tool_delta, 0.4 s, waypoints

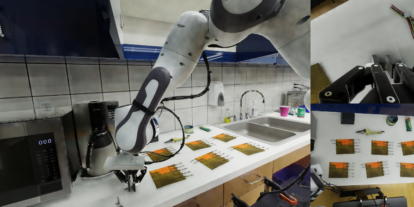R -117 409 471, 0 100 0, -100 0 5, 17. Camera 424, -1 13 99, 100 5 0

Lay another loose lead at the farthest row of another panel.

R500500477500500497500
